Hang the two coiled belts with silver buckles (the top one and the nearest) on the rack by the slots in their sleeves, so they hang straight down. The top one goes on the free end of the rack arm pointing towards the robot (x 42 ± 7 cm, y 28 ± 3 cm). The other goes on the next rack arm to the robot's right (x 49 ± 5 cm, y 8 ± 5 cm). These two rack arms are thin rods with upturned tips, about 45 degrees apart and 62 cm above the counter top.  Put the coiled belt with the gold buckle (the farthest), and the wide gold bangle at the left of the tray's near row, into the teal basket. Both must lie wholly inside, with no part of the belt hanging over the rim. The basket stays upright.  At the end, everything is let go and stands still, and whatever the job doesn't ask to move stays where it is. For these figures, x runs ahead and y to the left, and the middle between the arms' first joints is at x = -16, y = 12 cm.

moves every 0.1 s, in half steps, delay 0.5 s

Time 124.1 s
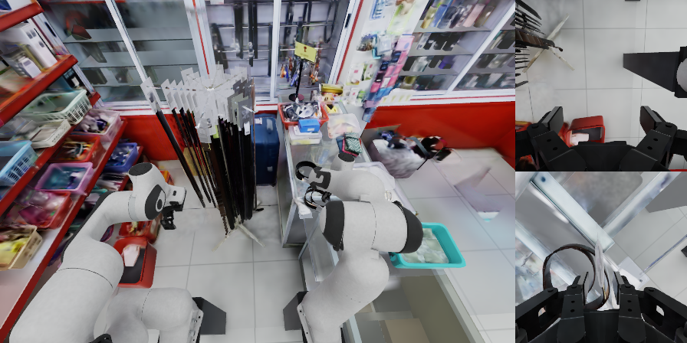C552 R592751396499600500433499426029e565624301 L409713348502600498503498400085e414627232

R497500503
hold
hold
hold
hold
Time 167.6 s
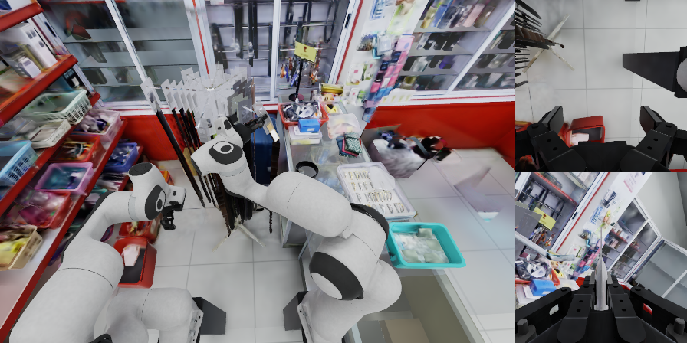C552 R506630418566499575561441447009e550622287 L409713348502600498503498400085e414627232

R497506509
R500504506
R501502504
hold
hold
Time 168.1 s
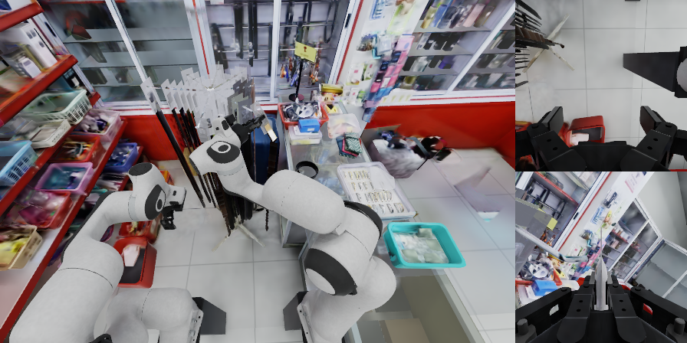C552 R503632421566499575561441447009e547623289 L409713348502600498503498400085e414627232

hold
hold
hold
hold
hold
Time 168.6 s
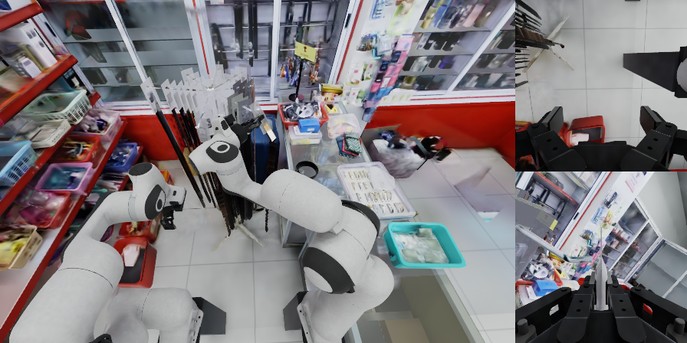C552 R503632421566499575561442446009e547623290 L409713348502600498503498400085e414627232

hold
hold
hold
hold
hold
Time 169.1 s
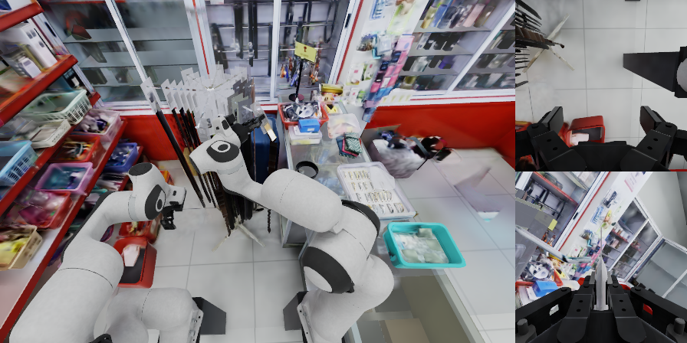C552 R504632422566499575561442446009e547623290 L409713348502600498503498400085e414627232

hold
hold
hold
hold
hold
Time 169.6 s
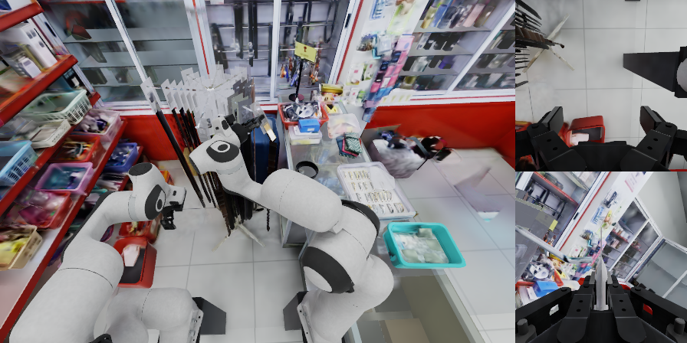C552 R503632421566499575561442446009e546623290 L409713348502600498503498400085e414627232

hold
hold
hold
hold
hold
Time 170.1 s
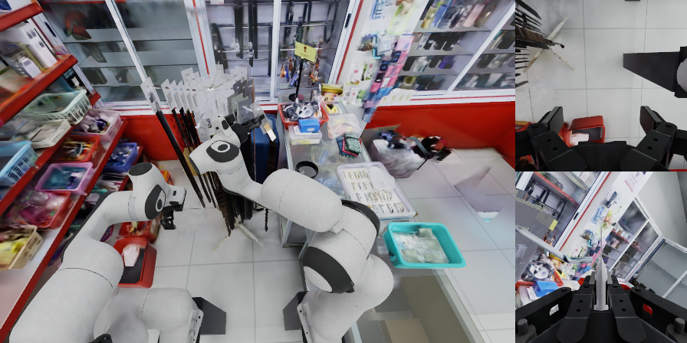C552 R503632421566499575561442446009e546623290 L409713348502600498503498400085e414627232

hold
hold
hold
hold
hold
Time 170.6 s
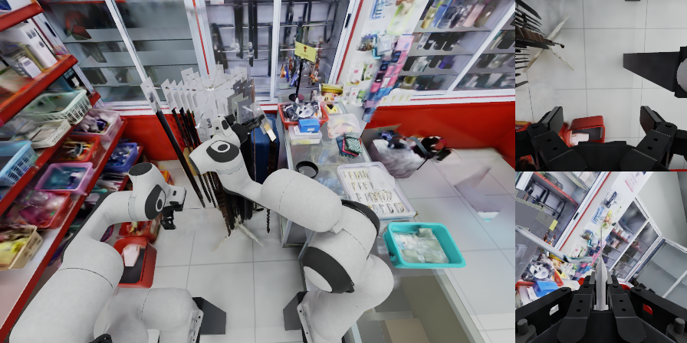C552 R503632421566499575561442446009e546623290 L409713348502600498503498400085e414627232

hold
hold
hold
hold
hold
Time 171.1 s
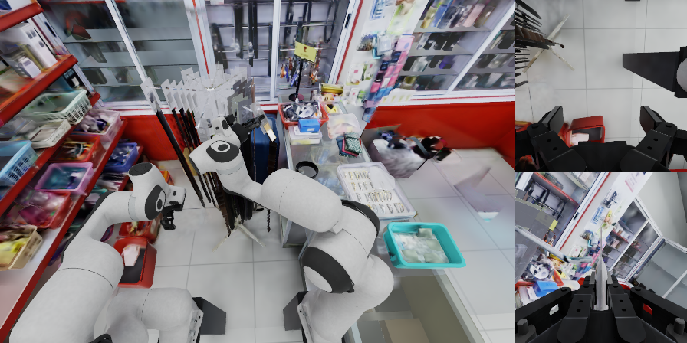C552 R503632421566499575561442446009e546623290 L409713348502600498503498400085e414627232

hold
hold
hold
hold
hold
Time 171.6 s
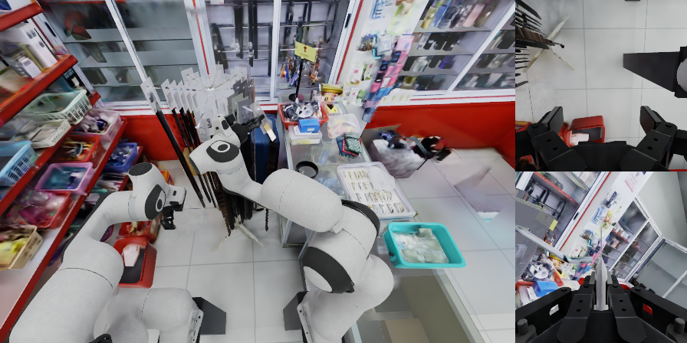C552 R503632421566499575561442446009e546623290 L409713348502600498503498400085e414627232

hold
hold
hold
hold
hold
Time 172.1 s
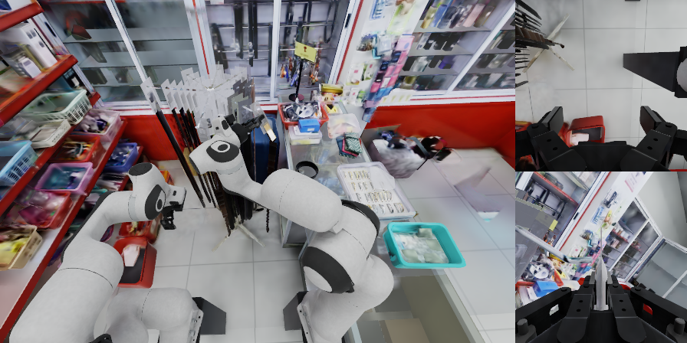C552 R503632421566499575561442446009e546623290 L409713348502600498503498400085e414627232

hold
hold
hold
hold
hold
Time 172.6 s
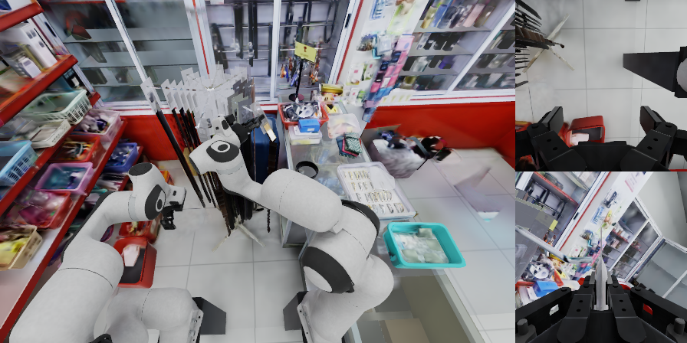C552 R503633421566499575561442446009e546623290 L409713348502600498503498400085e414627232

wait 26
R497502503
R492506507
R490508508
R487512511
R484514516
R484512516
R483512518
R483512518
R485512518
R485514518504502505491
R483514518504502505491
R485512518504502507491
R485512518507500508491
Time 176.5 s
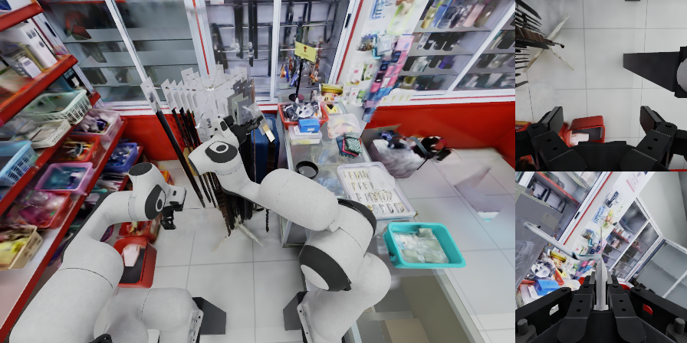C552 R502635423566499575561441446009e545624291 L409713348502600498503498400085e414627232

R485512518512500511491
R487512517512500511491
R485512518518500517491
R484510520527500523491
R485508518526500521491
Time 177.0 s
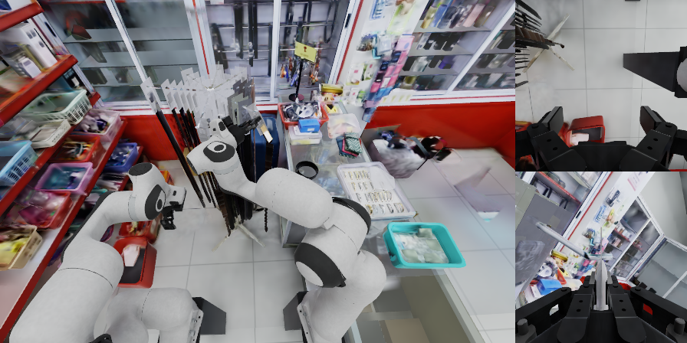C552 R500637424566500575561442446009e543625293 L409713348502600498504498400085e414627232

R484506520529500524491
R484504520532500527491
R485504520527500523491
R484502520529500524491
R482502523530500528491
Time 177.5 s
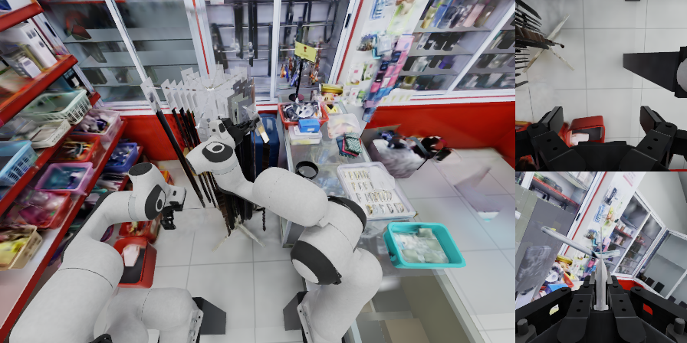C552 R498639426566500575567455441009e541626295 L409713348502600498504498400085e414627232

R484500520527500523491
R482500521523500520491
R482498523523500518491
R484498520520500516491
R482498523519500513491
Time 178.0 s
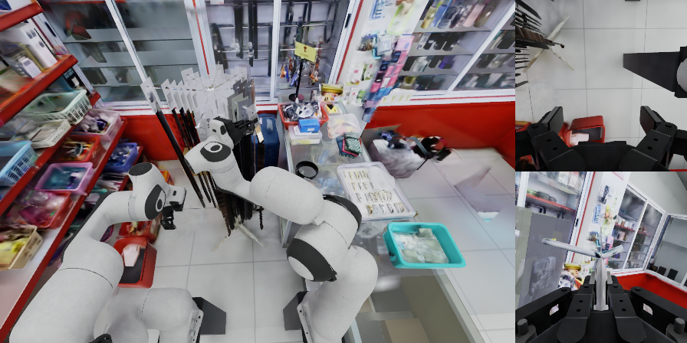C552 R496640427566500575573476436009e539627296 L409713348502600498504498400085e414627232

R482498523516500511491
R482498523514500510491
R487498519511500507491
R490498516509500503491
R494498513507500502491
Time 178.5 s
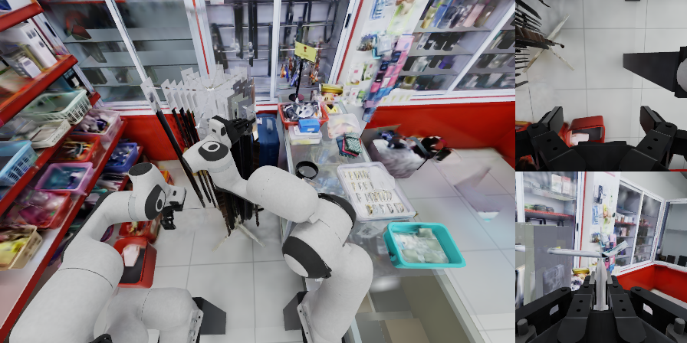C552 R494640429566499575575492434009e537629298 L409713348502600498504498400085e414627232

R496498512507500502491
R495498510507500502491
R497498509507500502491
R497498509
R497498509
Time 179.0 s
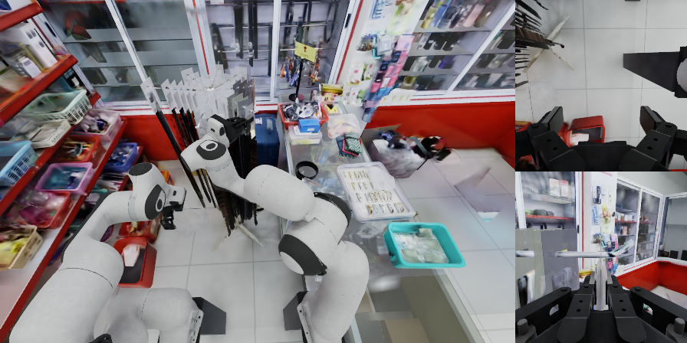C552 R492640431566499575575497434009e535630300 L409713348502600498504498400085e414627232

R498498507
R497498503
hold
hold
hold
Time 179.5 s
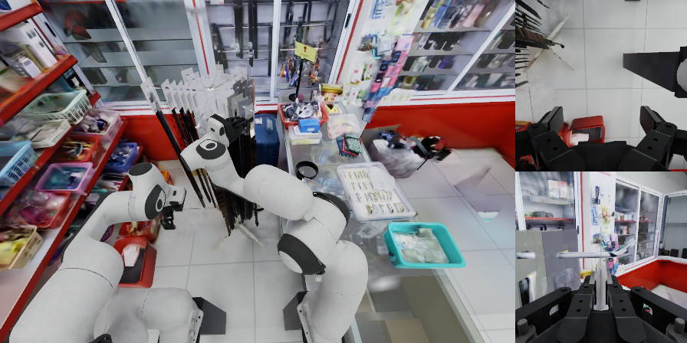C552 R492641432567499575575500433009e534630300 L409713348502600498504498400085e414627232

hold
R502498499
R504498499
R504498499
hold
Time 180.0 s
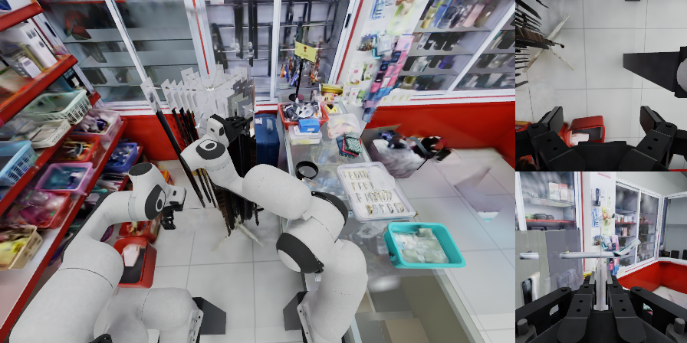C552 R491641432566498575575500434009e534631301 L409713348502600498504498400085e414627232

hold
hold
hold
hold
hold
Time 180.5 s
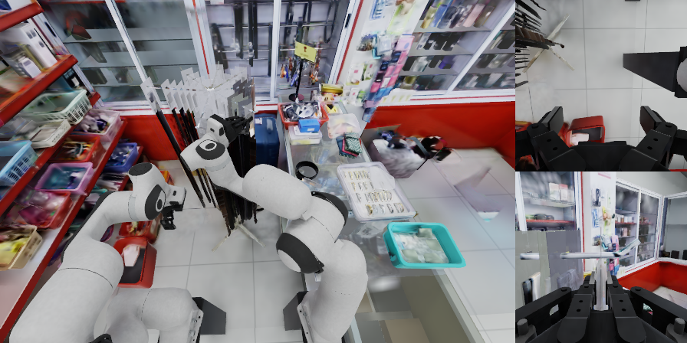C552 R491640432566497575575500434009e534631301 L409713348502600498504498400085e414627232

hold
hold
hold
hold
hold
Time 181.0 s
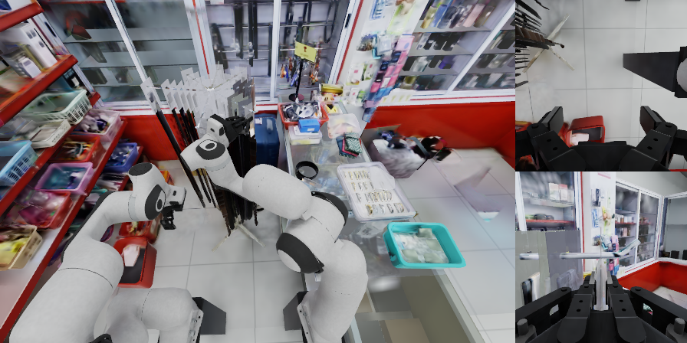C552 R491640432566497575575500433009e534631301 L409713348502600498504498400085e414627232

hold
hold
hold
hold
hold
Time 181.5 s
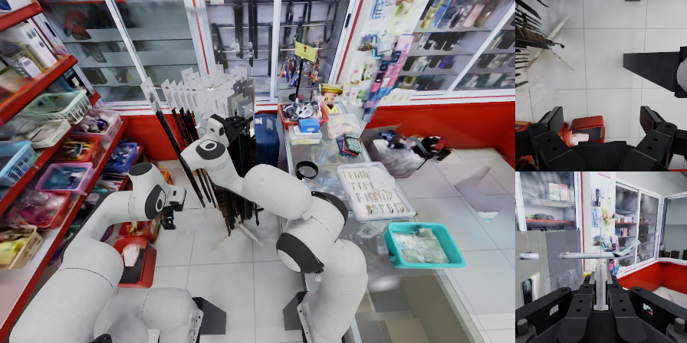C552 R491640432566497575575500433009e534631301 L409713348502600498504498400085e414627232

hold
hold
hold
hold
hold
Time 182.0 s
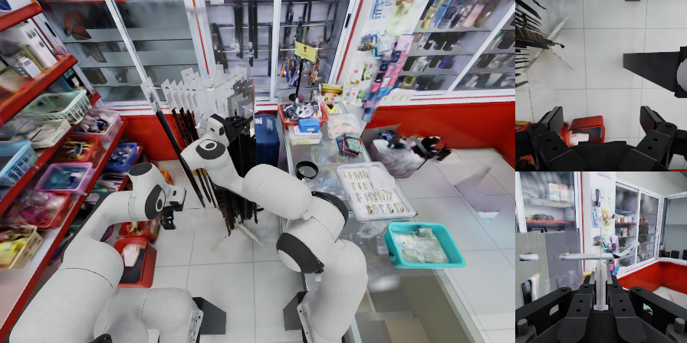C552 R492640432566497575575500433009e534631301 L409713348502600498504498400085e414627232

hold
hold
hold
hold
hold
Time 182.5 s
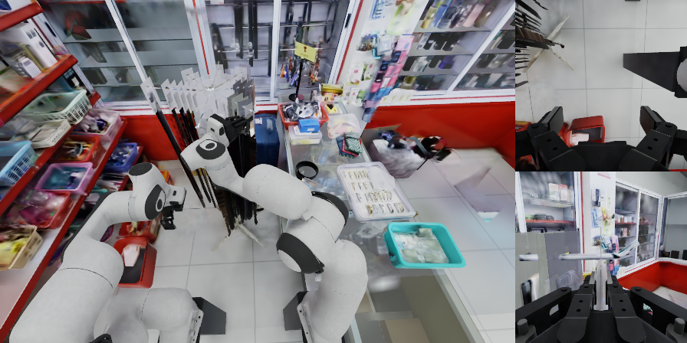C552 R492640432567497575575500433009e534631301 L409713348502600498504498400085e414627232

hold
hold
hold
hold
hold
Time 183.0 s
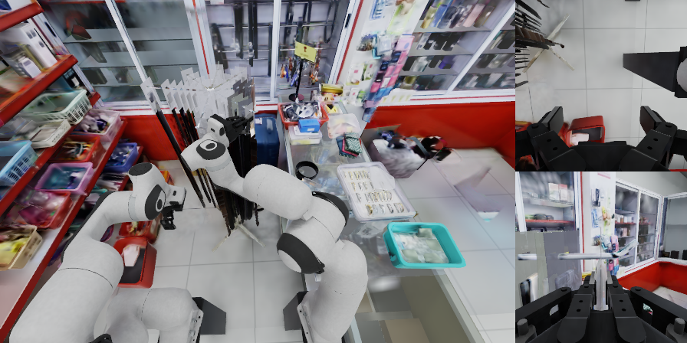C552 R492640432566497575575500434009e534631301 L409713348502600498504498400085e414627232

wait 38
R500500500500500500525
R500500500500500500525
R500500500500500500525
R500500500500500500514
hold
hold
hold
hold
hold
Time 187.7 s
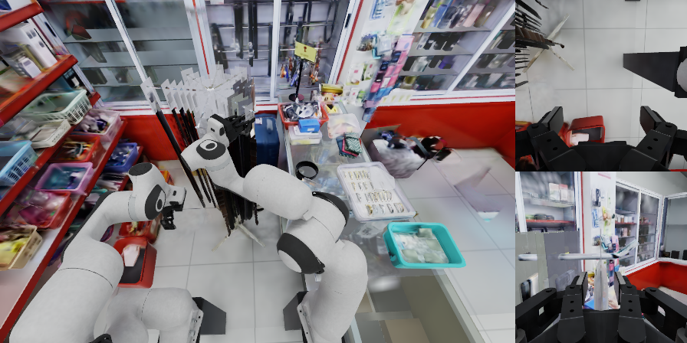C552 R492640432566497575575500434034e534631301 L409713348502600498504498400085e414627232

hold
hold
hold
R478502478
R460502454
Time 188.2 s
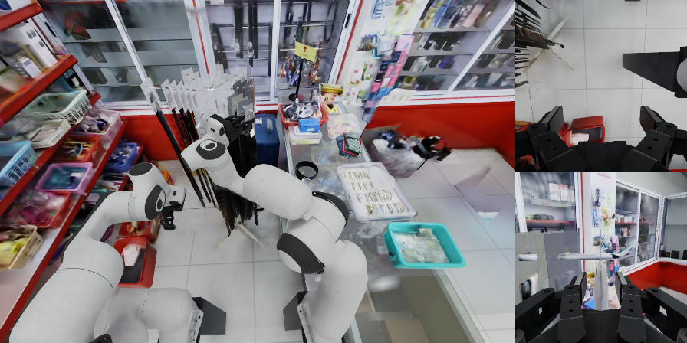C552 R492640432566497575575500434034e534631300 L409713348502600498504498400085e414627232

R462502456
R477504438495502504500
R501506426492504507500
R537510422485504511500
R566514419482504515500
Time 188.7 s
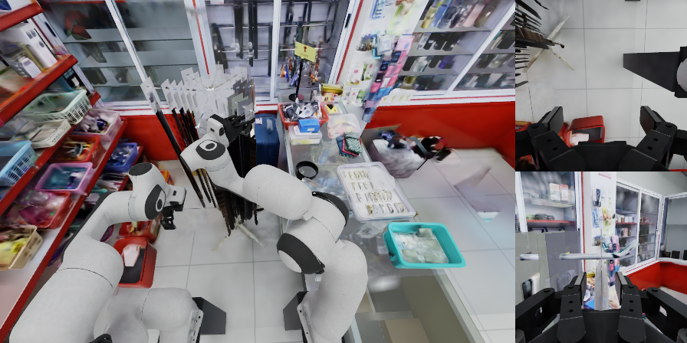C552 R490640431566497575575500434034e534630300 L409713348502600498504498400085e414627232

R587514419478502518500
R601524429475506521500
R604536440475508525500
R592540459476508523500
R589550481477510525507
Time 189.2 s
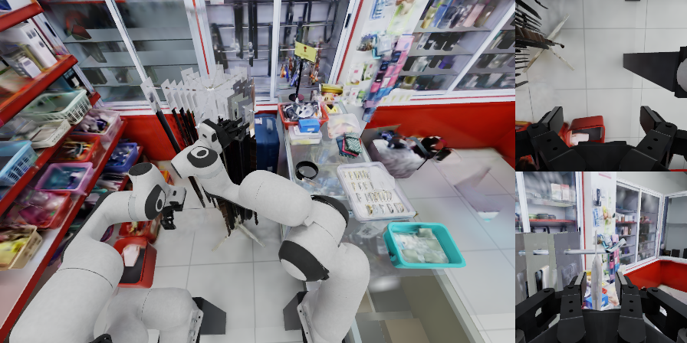C552 R487639421566501575575500434034e537628295 L409713348502600498504498400085e414627232

R585558495477512527507
R582562505478514528506
R583562508476514529500
R583560508477516531500
R580556505476516529500
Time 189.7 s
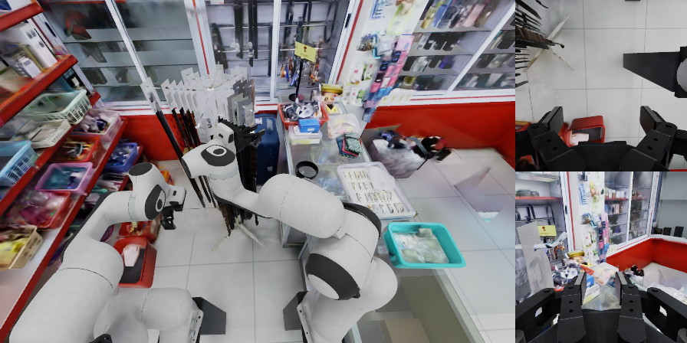C552 R504642411569518570572501430035e548622287 L409713348502600498504498400085e414627232

R580556505477516531508
R577556504477516531508
R573556505478514530506
R572560508478516530500
R570564508477516533500
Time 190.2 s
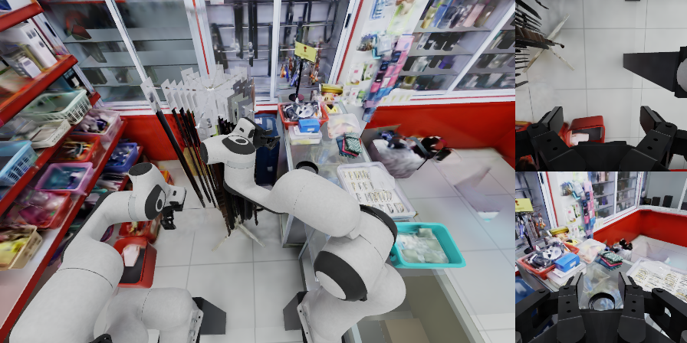C552 R520652414571537560564502423041e553621286 L409713348502600498504498400085e414627232

R562562509478516530500
R555566513481518532506
R549570520483520531506
R537568523486520528506
R532576532492524528500
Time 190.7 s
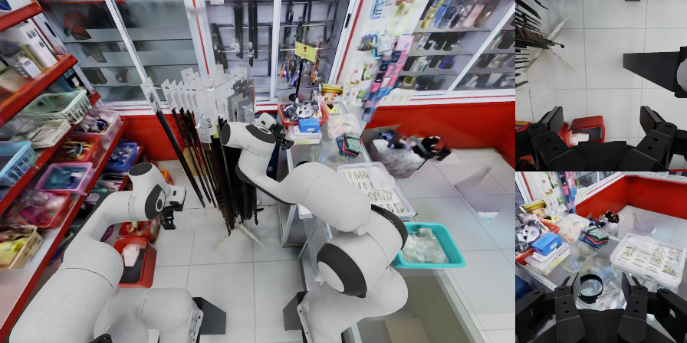C552 R536661417569556546555501416048e557621287 L409713348502600498504498400085e414627232

R528584539495528529500
R520580542498528526500
R516584547500532525500
R511586551502534527500
R507582553502534527500
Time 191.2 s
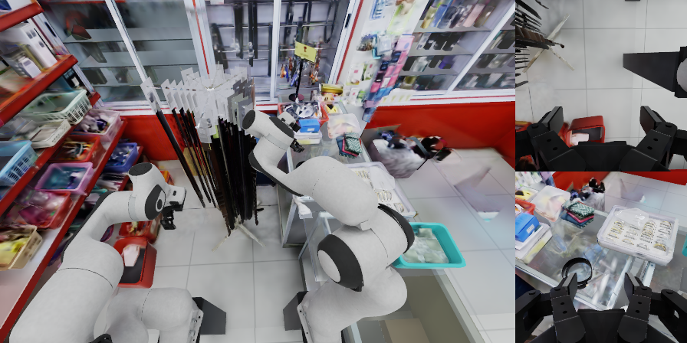C552 R548672418563571533544502410055e558621289 L409713348502600498504498400085e414627232

R507586554502534527500
R508588556502536527500
R507584554502534525500
R508588556502536527500
R509590558502536527500
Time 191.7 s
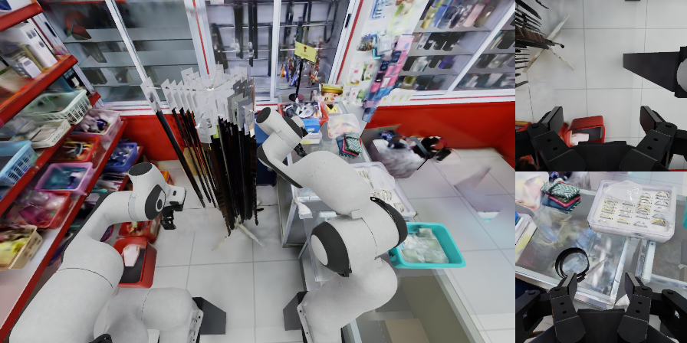C552 R554686424556580522529507405055e556623296 L409713348502600498504498400085e414627232

R508586556502534527500
R509588558502534527500
R509590558502536527500
R508586556502534525500
R509590558502536525500
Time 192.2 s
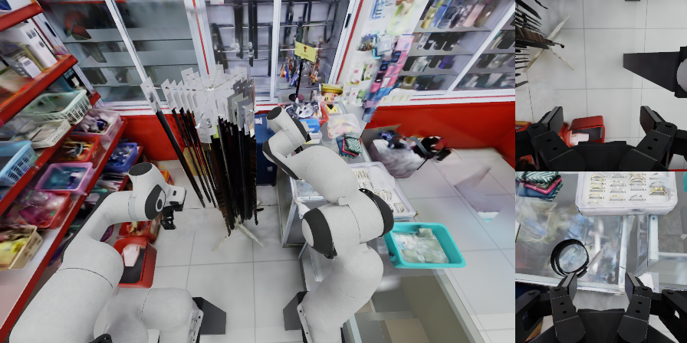C552 R558700430547587514510510401055e554627306 L409713348502600498504498400085e414627232

R509594560501536527500
R509590558502534527500
R509592560502536527500
R509594560502536527500
R506588557502534527500
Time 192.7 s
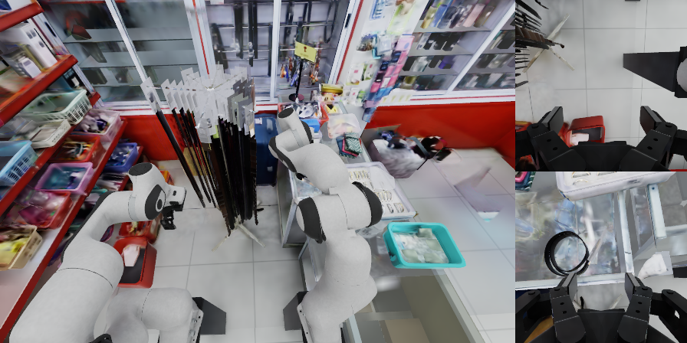C552 R562715437536593507490511401055e553633316 L409713348502600498504498400085e414627232

R505592559501534527500
R503592560501534527500
R502588558501534527500
R497570549502526520500
R495562544502524518500
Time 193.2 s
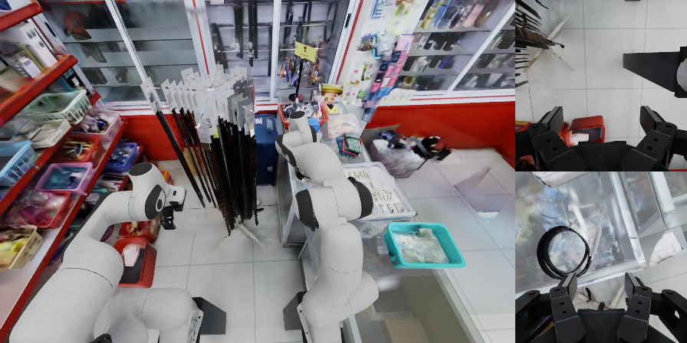C552 R566728443525597502472509404055e553639325 L409713348502600498504498400085e414627232

R490552539502522518500
R487548536502520518500
R490544535502518518500
R492542532501516516500
R491540530501516516500
